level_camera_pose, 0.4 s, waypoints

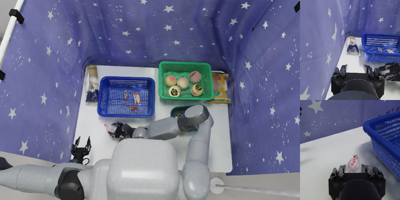R -248 1404 309, -69 67 27, 41 6 91, 53. L -367 1254 222, 0 51 86, 100 -4 2, 55. Camera 1416, 1 94 34, 100 -1 0
R438851327431567527541506591053 L408814305500551586600496502055

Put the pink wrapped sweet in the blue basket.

R438851327430567527542507591034 L408813305500551586600496502056
